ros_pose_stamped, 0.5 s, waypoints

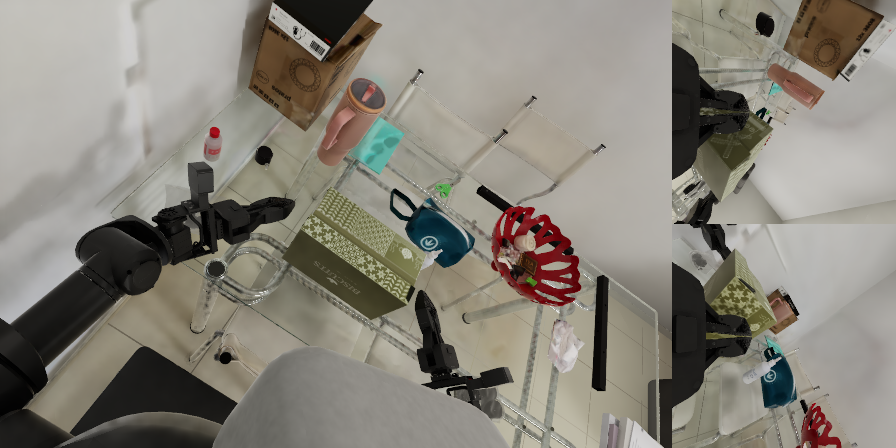R 516 -219 151, 83 55 -12, 42 -74 -53, 0. L 515 142 153, 85 -52 -10, -38 -72 58, 0. Camera 100 100 853, 53 -8 -84, 45 -82 36
right_pose: {position: {x: 0.5161, y: -0.2193, z: 0.1508}, orientation: {x: -0.747, y: -0.008, z: -0.557, w: 0.363}}
right_gripper: {position: 0.0000}
left_pose: {position: {x: 0.5155, y: 0.1419, z: 0.1529}, orientation: {x: 0.740, y: 0.026, z: 0.560, w: 0.371}}
left_gripper: {position: 0.0000}

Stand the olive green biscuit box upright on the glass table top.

right_pose: {position: {x: 0.5303, y: -0.1961, z: 0.1494}, orientation: {x: -0.747, y: -0.009, z: -0.557, w: 0.362}}
left_pose: {position: {x: 0.5299, y: 0.1199, z: 0.1507}, orientation: {x: 0.740, y: 0.027, z: 0.560, w: 0.370}}
